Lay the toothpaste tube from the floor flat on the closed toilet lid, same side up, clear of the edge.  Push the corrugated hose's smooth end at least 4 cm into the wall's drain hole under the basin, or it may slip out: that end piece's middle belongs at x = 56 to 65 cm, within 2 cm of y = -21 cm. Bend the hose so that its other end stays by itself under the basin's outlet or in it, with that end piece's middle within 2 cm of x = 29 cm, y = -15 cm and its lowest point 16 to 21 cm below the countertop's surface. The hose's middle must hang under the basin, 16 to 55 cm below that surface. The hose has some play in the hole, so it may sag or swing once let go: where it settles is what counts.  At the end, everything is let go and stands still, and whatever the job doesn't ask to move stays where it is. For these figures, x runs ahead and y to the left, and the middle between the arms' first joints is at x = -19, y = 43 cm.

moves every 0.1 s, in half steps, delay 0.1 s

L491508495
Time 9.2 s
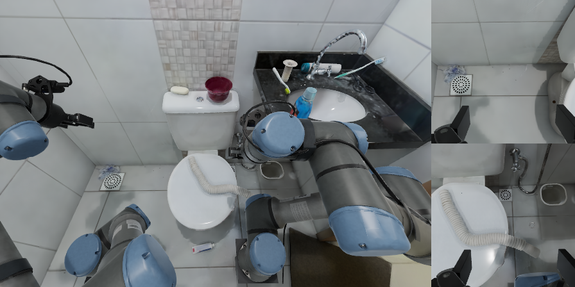C552 R530625336502589546600498500087 L381619363499587550600500503088

L482518487500496500500
L460540473497492500500
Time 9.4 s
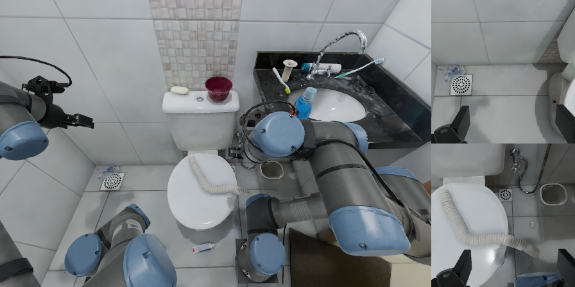C552 R530625336502589546600498500087 L380620362498587550600500504088

L444556461496490502500
R491510498499502499475 L419576447495486503500
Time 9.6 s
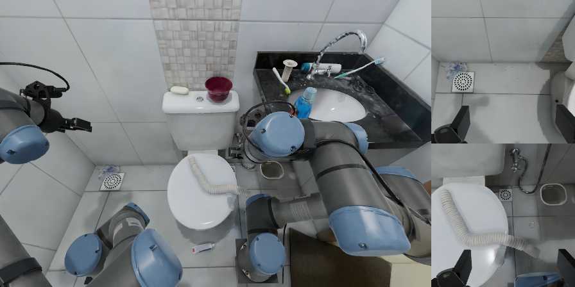C552 R530625336502589546600498500087 L376624360497587549600500506088

R483522492499502499475 L407588436495482503500
R461550484494506497476 L395594431493478502500
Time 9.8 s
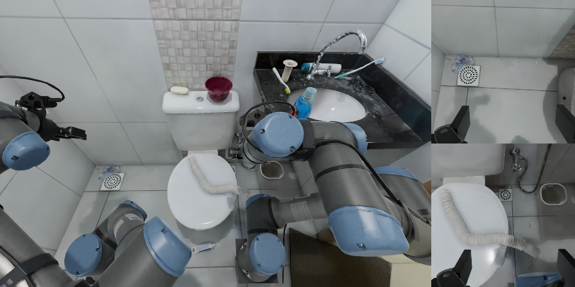C552 R530625335502589546600498499079 L369631355494588547599501511088

R446568476493508496492 L391594430492478500500
R424594467490512494500 L387590431489480498500
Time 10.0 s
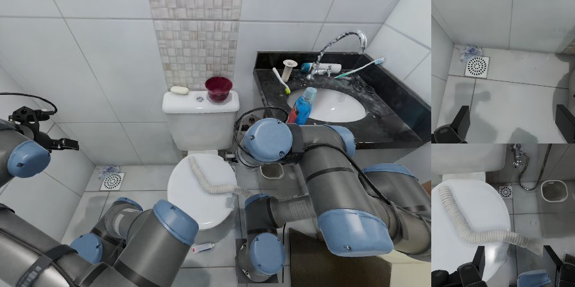C552 R526630334504589545600497498062 L359640348490589545598502518088

R411608458490514491500 L386590430487482496500
R402620453489518488500 L383590436483484495500
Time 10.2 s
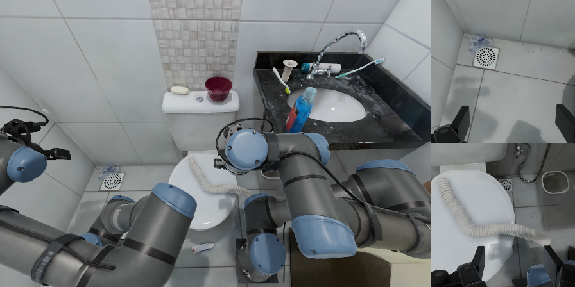C552 R519639331507591541600495494062 L349648342488591541597502524088

R404620449489520488500 L380590439480486493500
R405620445492520488500 L378590445476494494500
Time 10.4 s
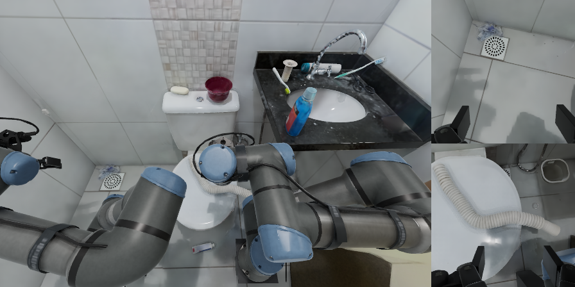C552 R510650326513592538599491488063 L338657336488593535596502529088

R406618443494520489500 L377590446474500496500
R409618440495522488500 L384586450472506502500
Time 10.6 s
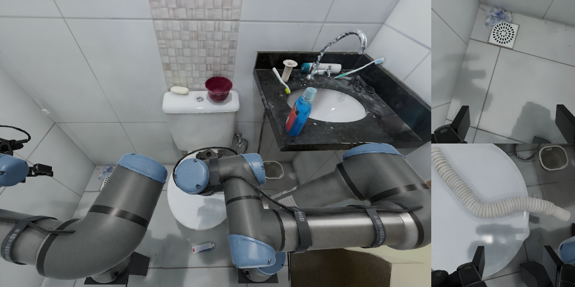C552 R501661321519592534598487482063 L327665331489596527595502531088

R411620437497524489500 L394582451472510504500
R416624435498524490500 L414566458476514508500
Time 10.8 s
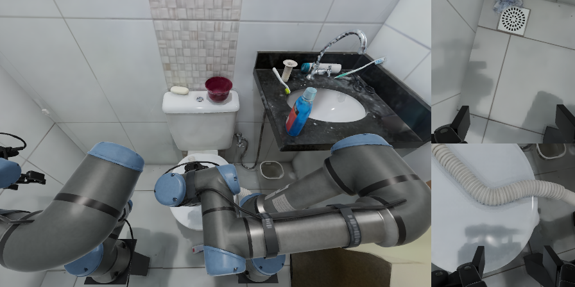C552 R493671316524592531595483476063 L316673326489598519596505528088

R418626435498522493500 L430554464481514510500
R423628436498522496500 L462530480490508505500
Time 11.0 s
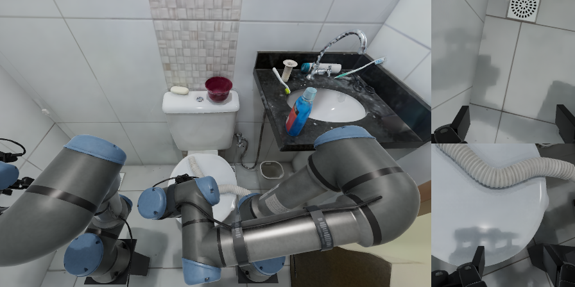C552 R485683310529591529593480469063 L309679322487598512597510523088

R426630436500520497500 L484514491
R433634440501520499500
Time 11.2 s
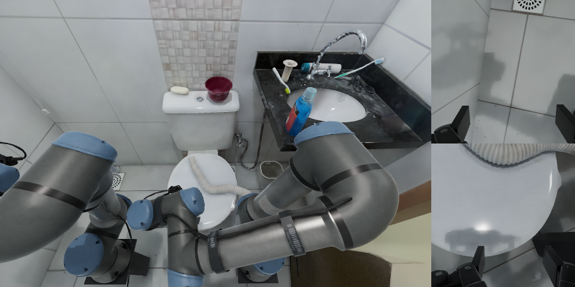C552 R478695304532591526590479463063 L305682321486599509597512521088

R439638443503520500500
R449644449503522503500
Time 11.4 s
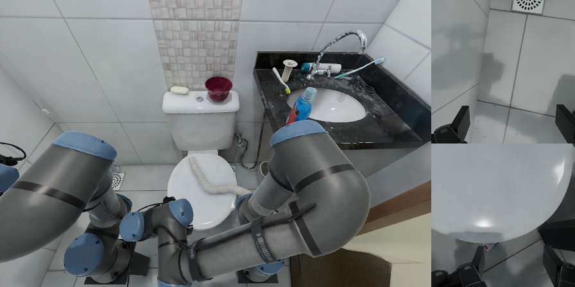C552 R472707299534591525588479457063 L305682321486599509597512521088

R455648452504522504500
R468652461506522505500
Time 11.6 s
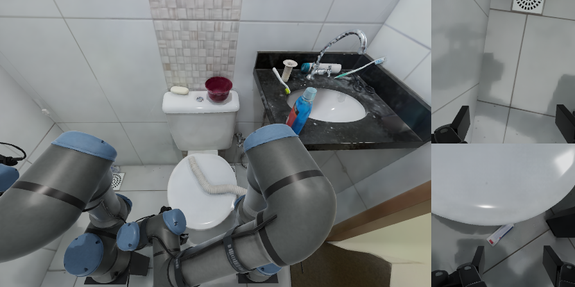C552 R467720294535591523585480451063 L305682321486599509597512521088

R474656466507522504500
R489658474510522504500
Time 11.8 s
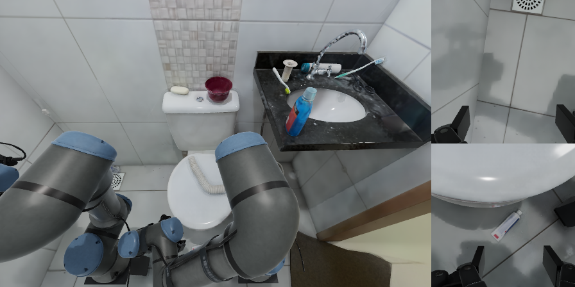C552 R464734290535591523581483444063 L305682321486599509597512521088

R494660476513522504500
R510660482514522505500
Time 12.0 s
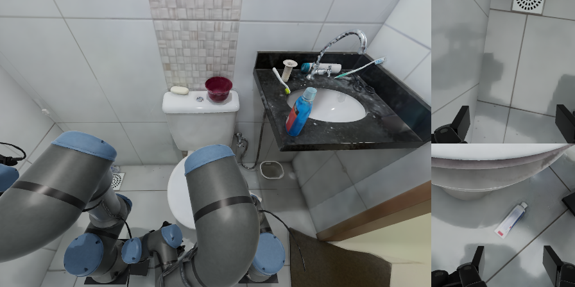C552 R462749288535591523577486438063 L305682321486599509597512521088

R519660488516520503500
R537656498517520502500
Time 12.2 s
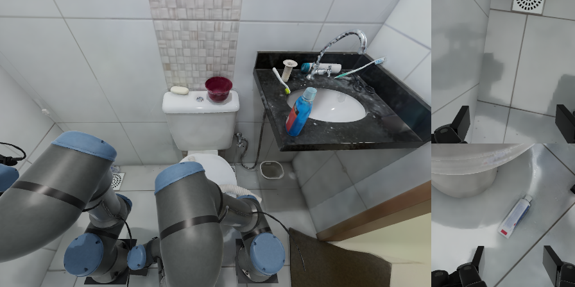C552 R463763286535590525573490432063 L305682321486599509597512521088

R543654506520522499500
R549644517518524498500
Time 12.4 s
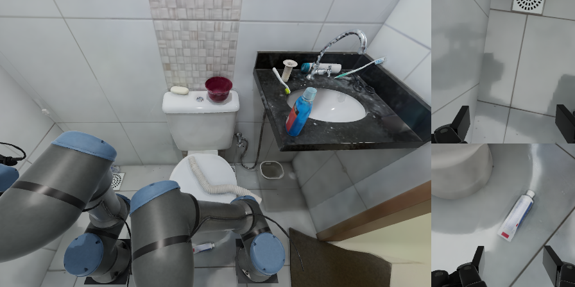C552 R467777286537589527569494427063 L305682321486599509597512521088

R548634524517524493500
R543608527512520492500
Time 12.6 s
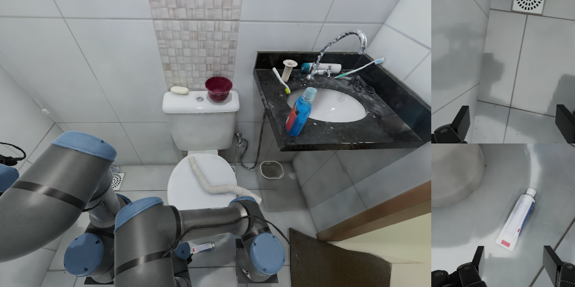C552 R471791288540587530563498422063 L305682321486599509597512521088

R534588528509518492500
R519548517505510497500
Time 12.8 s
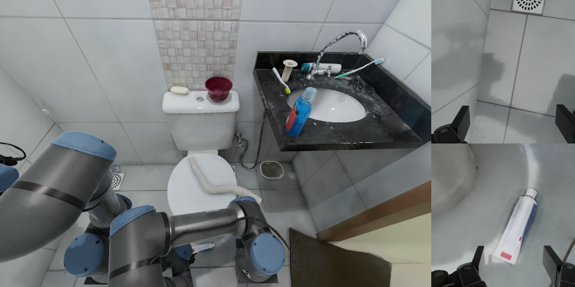C552 R475800290544585530558499418063 L305682321486599509597512521088

R509520508
hold
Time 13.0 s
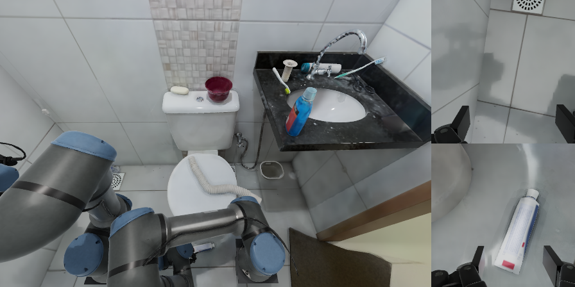C552 R476804292546584530555500416063 L305682321486599509597512521088

hold
hold
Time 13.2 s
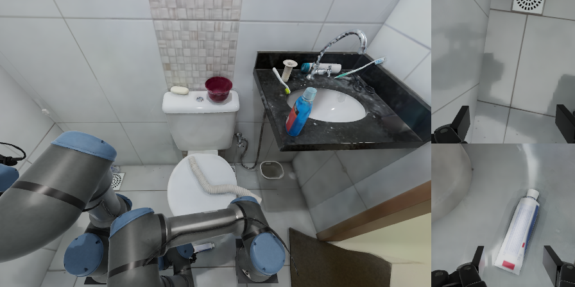C552 R476804292546584530555500416063 L305682321486599509597512521088

R507506501
R516510503
R539524508
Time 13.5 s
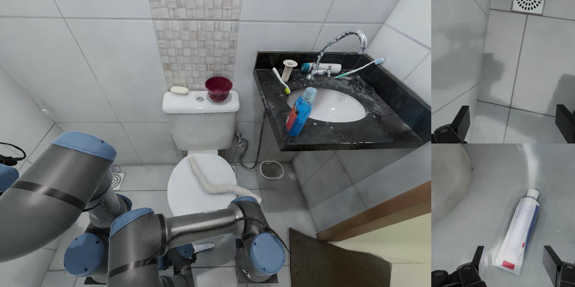C552 R477805292545584530555500416063 L305682321486599509597512521088

R554534511
R569544513
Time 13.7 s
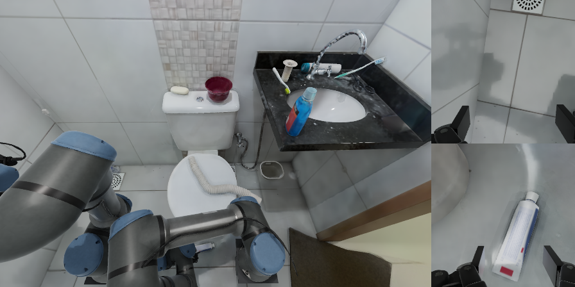C552 R480807293545584530555501416063 L305682321486599509597512521088

R569544513499502499500
R563544513
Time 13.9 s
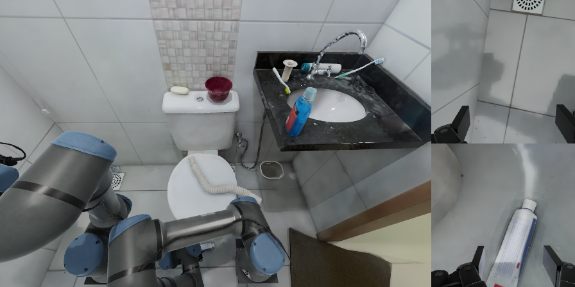C552 R486811294545584530555500416063 L305682321486599509597512521088

R556542512
R539538511
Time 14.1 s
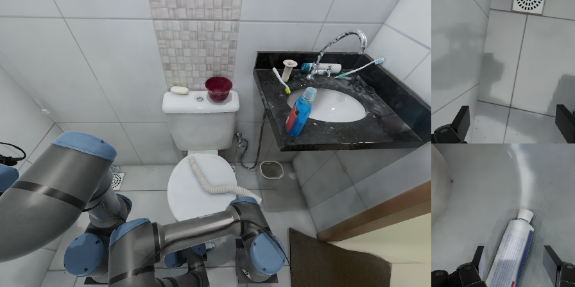C552 R492815295546584529554500416063 L305682321486599509597512521088

R526532507
R513528504
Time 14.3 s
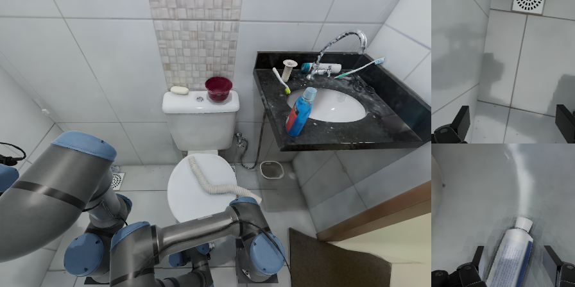C552 R495818296546584529554500416063 L305682321486599509597512521088

R510524504
R506514503
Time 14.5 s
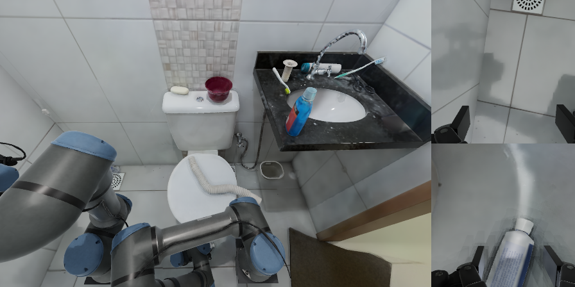C552 R496821296546584529554500416063 L305682321486599509597512521088

R501506501
R500500500500502500460
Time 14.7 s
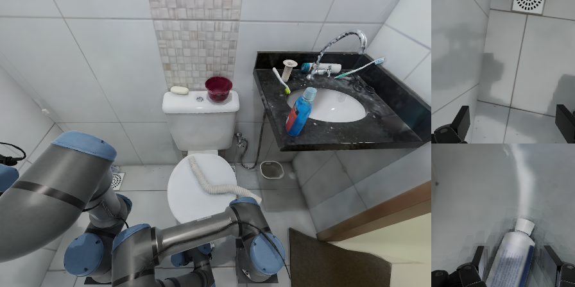C552 R497822297546584529554500416063 L305682321486599509597512521088

R500500500500502500460
R500500500500500500460
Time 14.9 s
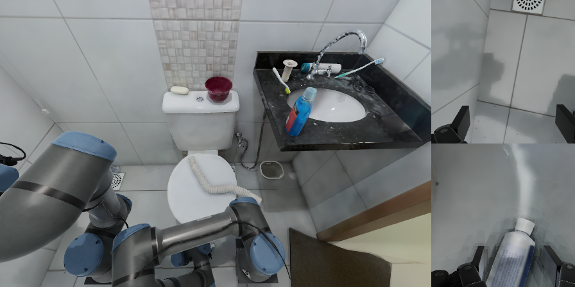C552 R497822297546584529554500416054 L305682321486599509597512521088

R499500499500500500460
R499500499500500500466
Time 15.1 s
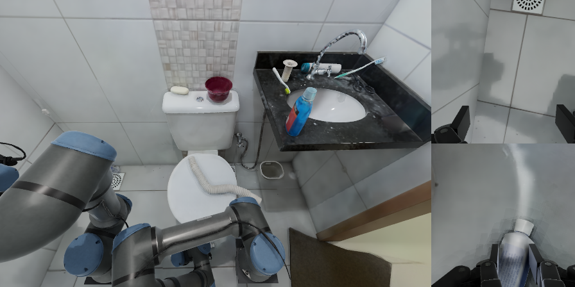C552 R497822297546584529554500416033 L305682321486599509597512521088

R499498499500500500466
R499496499500500500466
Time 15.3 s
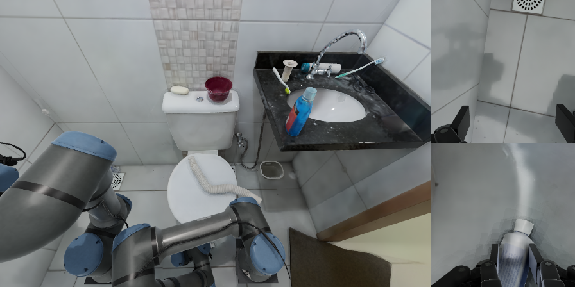C552 R497822297546584529554500416033 L305682321486599509597512521088

R497496500
R496492499500500500468
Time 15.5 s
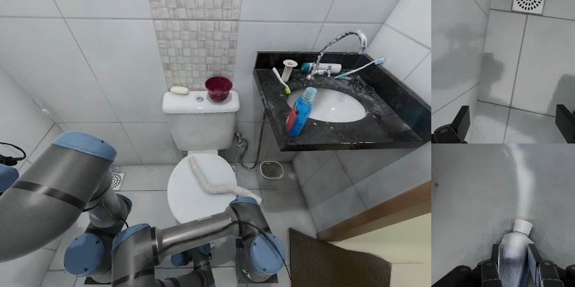C552 R497821297546584529554500416031 L305682321486599509597512521088

R494490497501500501470
R493482496500500503472
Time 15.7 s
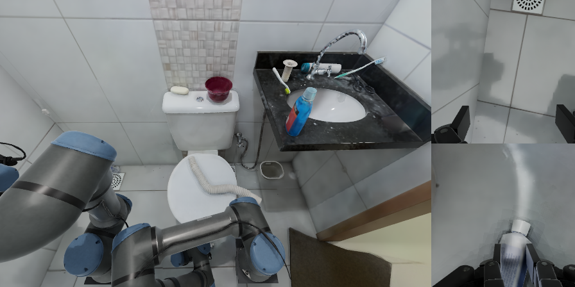C552 R497821297546584529554500416025 L305682321486599509597512521088

R493480496499500501478
R494484497500500500494
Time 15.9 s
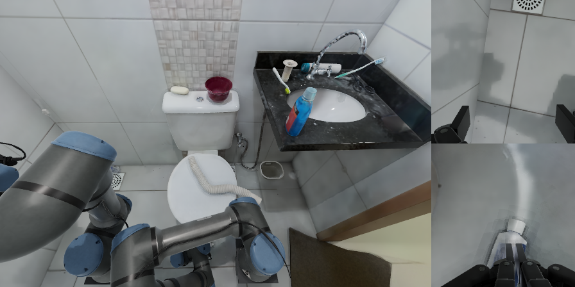C552 R496819296546584530554500416002 L305682321486599509597512521088

R499494499
hold
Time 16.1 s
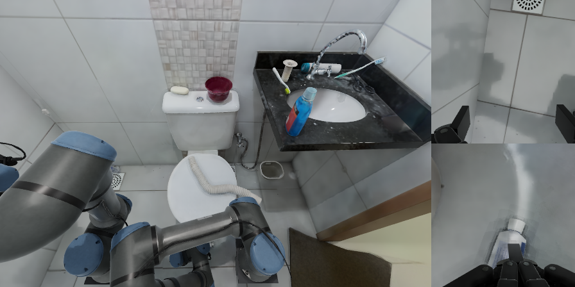C552 R496818296546584530554500416000 L305682321486599509597512521088

hold
hold
